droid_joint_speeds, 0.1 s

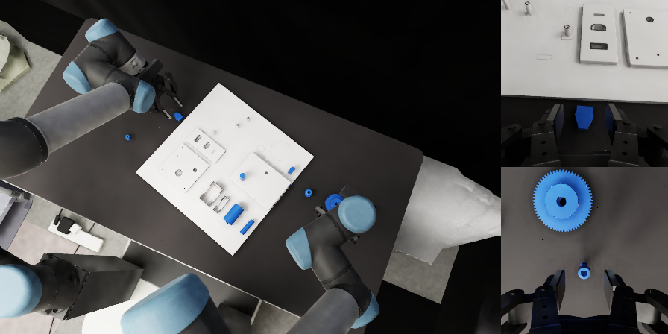R joints -215 -79 126 -137 -90 -18, 445 -400 58, 0 -1 -100, -29 -96 1, 36. L joints -185 -53 97 -123 -132 103, 598 162 48, -20 -65 -73, -97 26 4, 39. Camera 269 -231 1130, 22 9 -97, 39 -92 0

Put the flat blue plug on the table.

[0.00, 0.00, 0.00, 0.00, 0.00, 0.00, 0.57, 0.00, 0.04, -0.07, 0.10, -0.03, 0.17, 0.54]
